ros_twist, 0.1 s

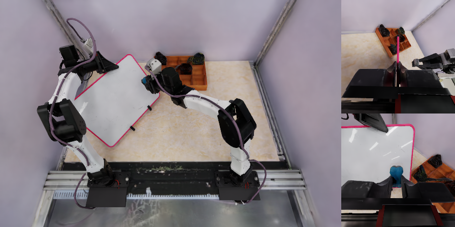R 427 116 208, 60 76 -24, 78 -62 -2, 26. L 502 276 255, 63 -74 -25, -49 -62 61, 6. Camera -112 -19 860, 49 3 -87, 0 -100 -3

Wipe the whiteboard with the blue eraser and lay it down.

right_twist: {linear: {x: 0.000, y: 0.000, z: 0.000}, angular: {x: 0.00, y: 0.00, z: 0.00}}
right_gripper: {position: 0.003}
left_twist: {linear: {x: -0.004, y: -0.004, z: 0.000}, angular: {x: 0.00, y: 0.00, z: 0.00}}
left_gripper: {position: 0.000}
